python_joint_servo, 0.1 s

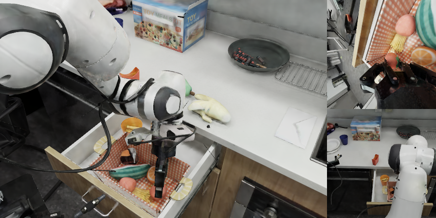R joints 3 36 2 -112 -24 117 66, 481 -35 102, -42 -37 -83, 56 61 -56, 37. Camera 222 -388 811, 46 59 -66, 79 -61 0
arm.servo_j([0.058, 0.621, 0.026, -1.961, -0.412, 2.035, 1.146])
arm.gripper.move(0.037)

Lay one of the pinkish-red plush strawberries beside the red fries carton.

arm.servo_j([0.074, 0.527, 0.060, -1.863, -0.350, 1.837, 1.095])
arm.gripper.move(0.000)
